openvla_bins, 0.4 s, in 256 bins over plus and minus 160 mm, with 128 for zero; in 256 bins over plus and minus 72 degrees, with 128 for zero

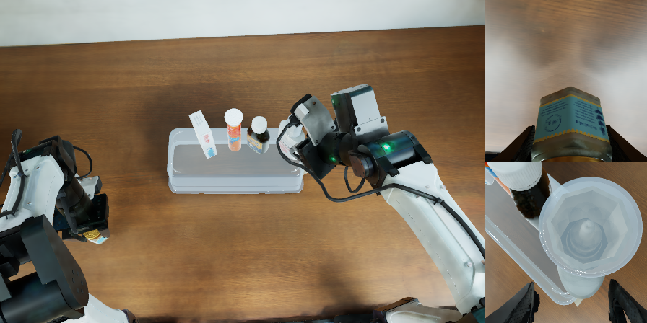R 116 -30 785, -41 -6 91, 73 -62 29, 47. L -312 151 851, 7 63 78, 98 -21 8, 40. Camera 909, 0 -36 -93

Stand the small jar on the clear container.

130 148 87 128 128 128 116 139 95 114 128 120 108 81
